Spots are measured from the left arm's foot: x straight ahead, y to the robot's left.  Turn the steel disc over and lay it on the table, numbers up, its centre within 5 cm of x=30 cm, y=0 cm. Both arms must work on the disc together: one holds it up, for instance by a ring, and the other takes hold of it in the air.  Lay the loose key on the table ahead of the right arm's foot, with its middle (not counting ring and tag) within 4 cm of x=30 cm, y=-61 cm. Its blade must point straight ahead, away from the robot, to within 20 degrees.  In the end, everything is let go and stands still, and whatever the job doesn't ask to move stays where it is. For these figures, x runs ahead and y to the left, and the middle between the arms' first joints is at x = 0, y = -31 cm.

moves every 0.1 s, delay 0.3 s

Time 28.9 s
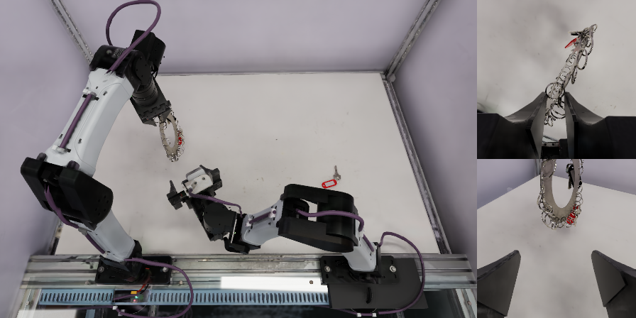C561 R460675337449492586586498551087 L443653365484591538587495549022

R501501497 L501498499
R501501497 L501498500
R501502497 L501498500
R501503498 L501498500
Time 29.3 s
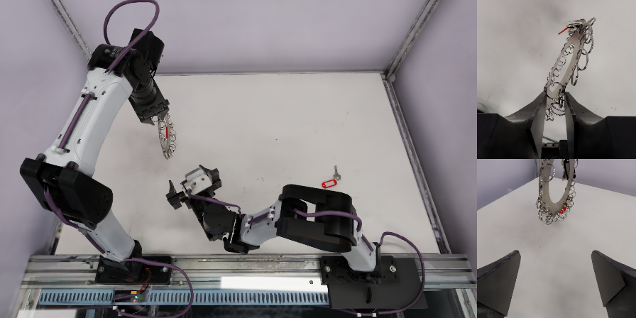C561 R460675337450491586586498551087 L443652365483591538587496549022

R501503499 L501498500
R501503500 L501498500
R501502500 L501498500
hold
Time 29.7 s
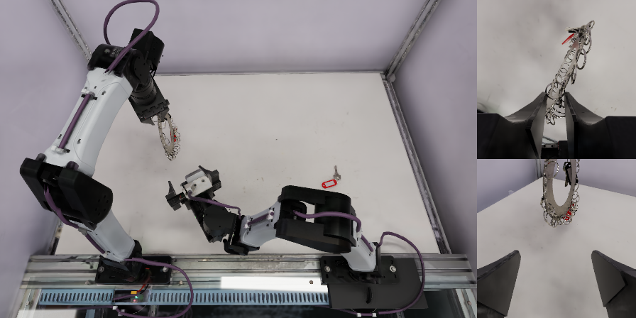C561 R460675337450491586586499550087 L443652365483591538587496549022

R501502500
R501502500 L501498500
R501502500
hold
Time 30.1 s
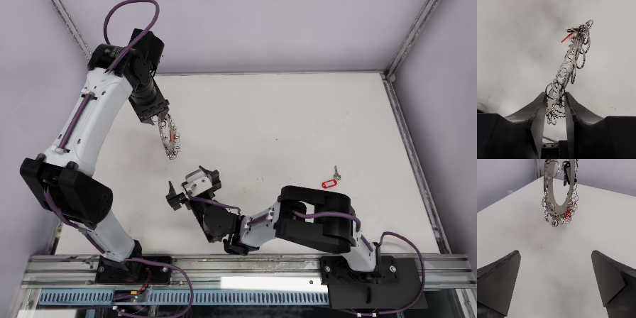C561 R460675337450491586586499550087 L443652365483591538587496549022

hold
hold
hold
hold
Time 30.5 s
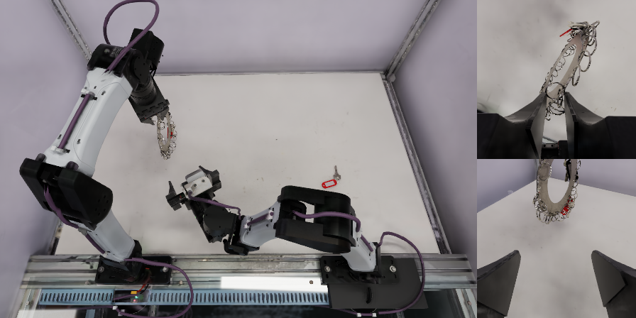C561 R460675337450491586586499550087 L443652365483591539587496549022

hold
hold
hold
hold
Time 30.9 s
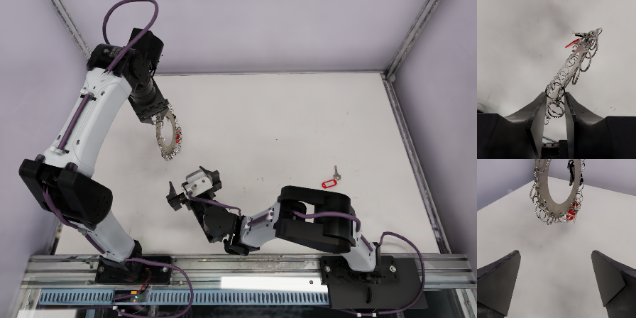C561 R460676337450491586586498550087 L443652365483590539587495549022

hold
hold
hold
hold
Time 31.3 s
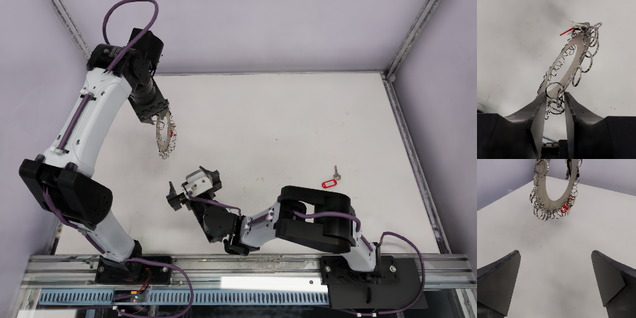C561 R460676337450491586586498550087 L443652365483591539587495549022

hold
hold
hold
hold
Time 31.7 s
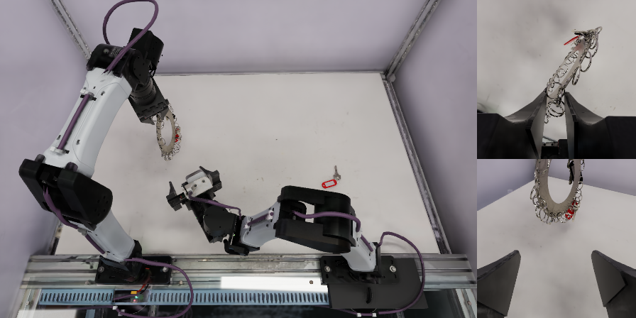C561 R460676337450491586586498550087 L443652365483591539587495549022

hold
hold
hold
hold
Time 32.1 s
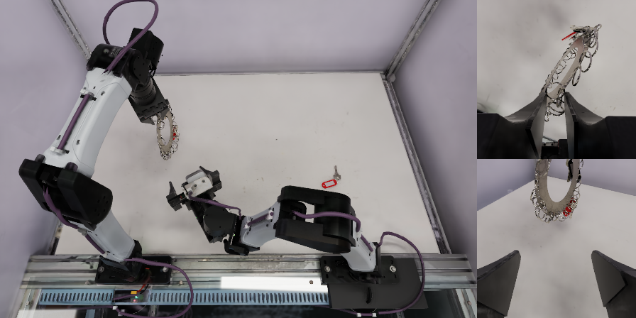C561 R460676337450491586586498550087 L443652365483591539587495549022

hold
hold
hold
hold
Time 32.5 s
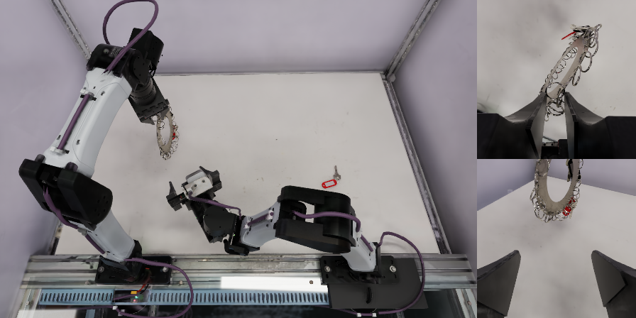C561 R460676337450491586586498550087 L443652365483591539587495549022

hold
hold
hold
hold
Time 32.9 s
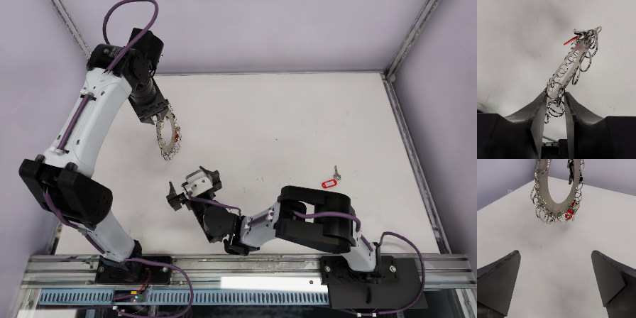C561 R460676337450491586586498550087 L443652365483591539587495549022

hold
hold
hold
hold
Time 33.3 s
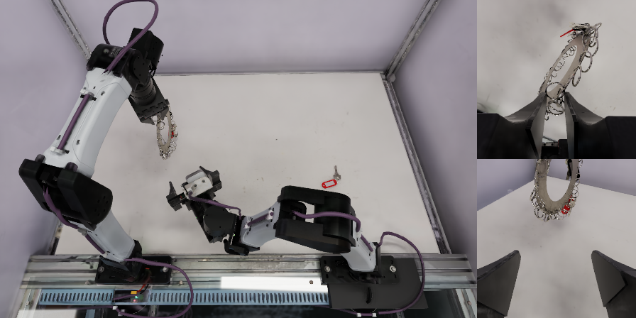C561 R460676337450491586586498550087 L443652365483591539587495549022

hold
hold
hold
hold
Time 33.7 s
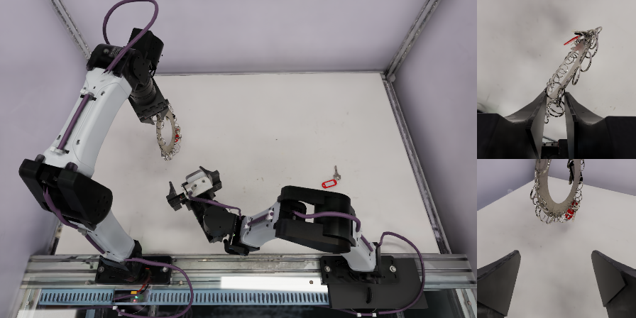C561 R460676337450491586586498550087 L443652365483591539587495549022

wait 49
R491496506500508500500
R482493511500515498500
R471489517500523498500
R468492517499526495500
R476500523498525492500
R484505528498521490500
R494509522498515490500
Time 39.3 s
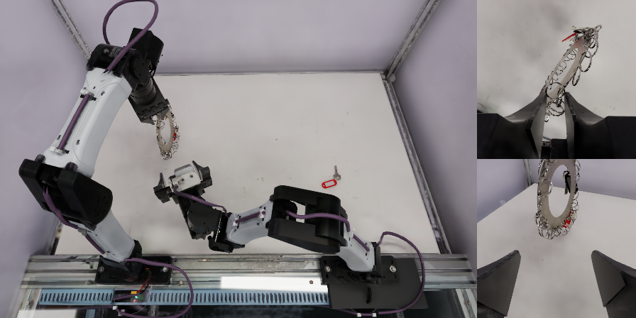C561 R452669341465488593593502536087 L443652365483591539587495549022

R498510524498509492500
R501509527499506493500
R499506530499504495500
R498505525500502497500
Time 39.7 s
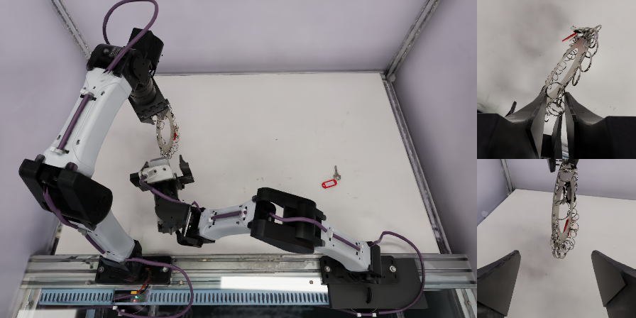C561 R446669346479491597598498521087 L443652365483591539587495549022

R496505519
R493505514
R491505513
R491504514
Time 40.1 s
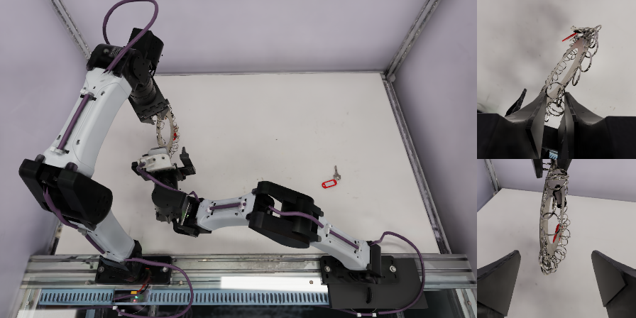C561 R448669354484492598599496516087 L443652365483591539587495549022

R492503515
R492503515
R492503515
R493504512
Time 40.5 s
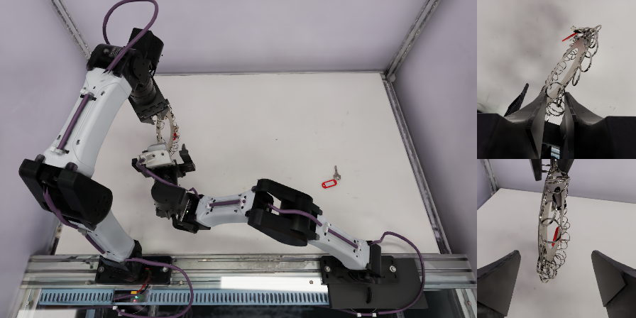C561 R447669356484492598599495516087 L443652365483591539587495549022

R493504509
R493505506
R493504504500498500460
R493504504500498500460
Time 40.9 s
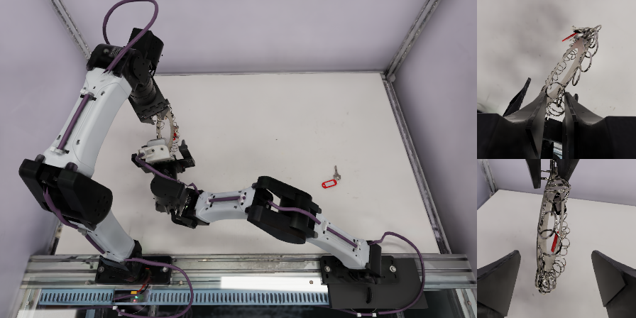C561 R447669359484492598599494516087 L443652365483591539587495549022

R494503504500498500460
R495503504500498500460
R498502503500499500460
R499501502500500501472
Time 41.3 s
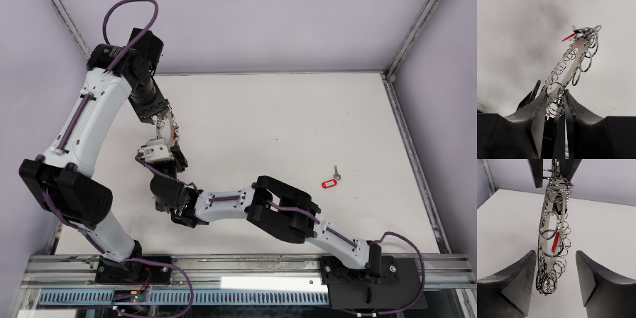C561 R446670359483492598598494517045 L443652365483591539587495549022

R500500502500500501486
R500499501500500501486
R500499501500500500486
hold
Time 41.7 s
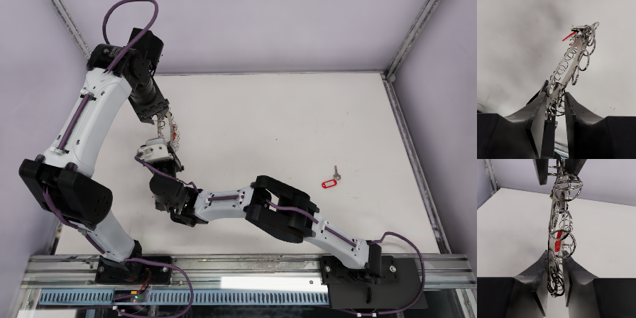C561 R445670360482492598598494518015 L443652365483590539587495549022

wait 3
L500501499500500500526
L500501499500500500526
L500501499500500500524
hold
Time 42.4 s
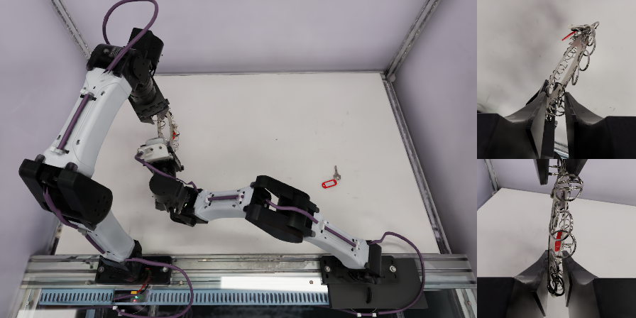C561 R445671360482493598598494518015 L443652365483590539587495549022

R500497498500500501494
R500495498500500502495
R500495498500500502495
R500495498 L500500498
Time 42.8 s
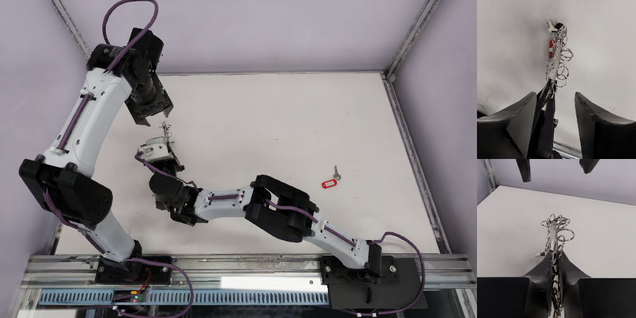C561 R445672361482493598598492518007 L443652365483590539587495549046

R500495498 L500500498
R500495498 L499491491502503500500
R500495498 L497482485505505501500
R500498496496498506495 L491473476509509501500
R500501495492497511495 L486469472512513502500
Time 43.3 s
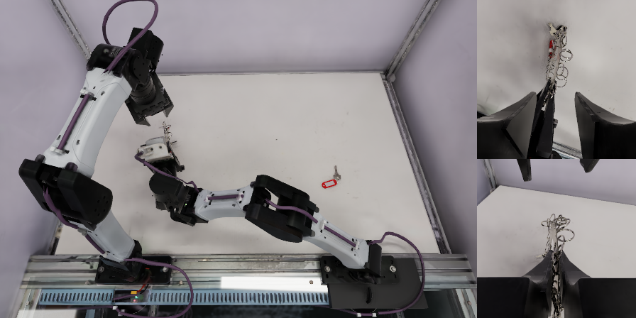C561 R445672361482493598598493518007 L443652365483590540587495549046

R501501495491497511495 L486476477510512502500
R502499493489495513495 L481485480510513503500
R501498492487494515495 L475493483510514503500
R501498493488494514495 L477501486507513503500
